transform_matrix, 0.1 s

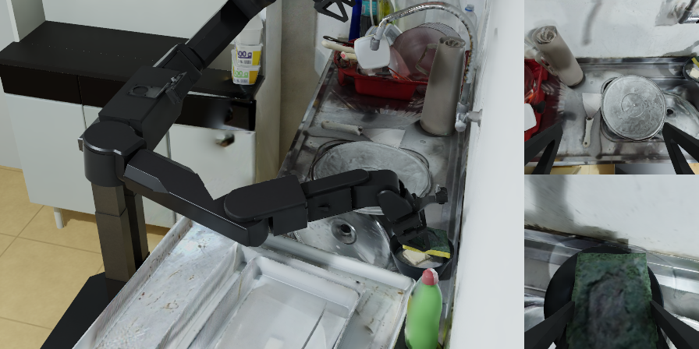R 835 -123 99, 57 12 -81, 20 -98 0, 63. L 551 332 431, 71 0 -70, 0 -100 0, 99. Base. Camera 832 -1435 1181, -23 78 -58, 96 28 0
right matrix: 0.795 0.202 0.572 0.835 0.162 -0.979 0.119 -0.123 0.585 -0.002 -0.811 0.099; gripper: 0.063
left matrix: 0.699 -0.004 0.715 0.551 -0.005 -1.000 0.000 0.332 0.715 -0.003 -0.699 0.431; gripper: 0.099
base: 0.000 0.000 0.000

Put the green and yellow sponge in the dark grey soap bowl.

right matrix: 0.795 0.206 0.570 0.835 0.166 -0.979 0.122 -0.118 0.583 -0.003 -0.813 0.098; gripper: 0.053
left matrix: 0.705 -0.016 0.709 0.552 -0.004 -1.000 -0.019 0.329 0.709 0.010 -0.705 0.427
base: 0.000 0.000 -0.001
